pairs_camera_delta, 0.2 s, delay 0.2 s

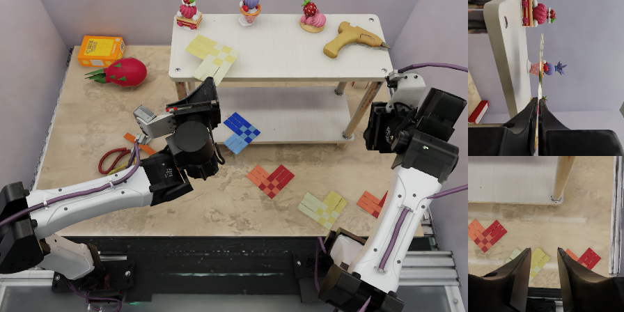R 313 -52 777, -5 -38 92, 100 -4 4, 32. L -56 -148 718, -18 -88 44, 1 -44 -90, 2. Camera 956, 1 -46 -89

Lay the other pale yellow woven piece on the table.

R: position x=+0 y=+0 z=+0 grip=-1 | L: position x=+2 y=+62 z=-34 rotation rx=+2.5 ry=+4.3 rz=+22.7 grip=-2
